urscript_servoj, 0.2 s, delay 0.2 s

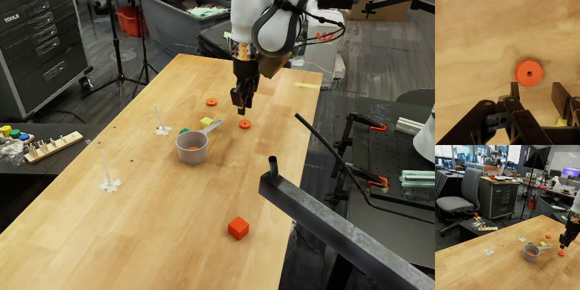R joints -12 29 4 -131 -8 159 10, 516 -57 66, -1 -1 -100, 18 98 -1, 41. Camera 280 808 639, 27 -73 -62, -94 -35 0
servoj([-0.2011, 0.5007, 0.0735, -2.2860, -0.1414, 2.7787, 0.1703])
rq_move(136)

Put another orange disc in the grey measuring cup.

servoj([-0.2171, 0.4931, 0.0865, -2.3005, -0.1198, 2.7898, 0.1348])
rq_move(134)
